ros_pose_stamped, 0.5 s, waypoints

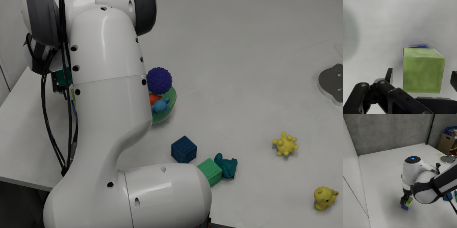R 540 338 96, -1 0 -100, -51 86 0, 88. Camera -326 -140 1115, 63 14 -76, 22 -98 0
pose: {position: {x: 0.5396, y: 0.3382, z: 0.0960}, orientation: {x: 0.267, y: -0.964, z: -0.001, w: 0.005}}
gripper: {position: 0.0880}

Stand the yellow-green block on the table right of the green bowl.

pose: {position: {x: 0.5371, y: 0.3372, z: 0.0850}, orientation: {x: 0.266, y: -0.964, z: -0.002, w: 0.005}}
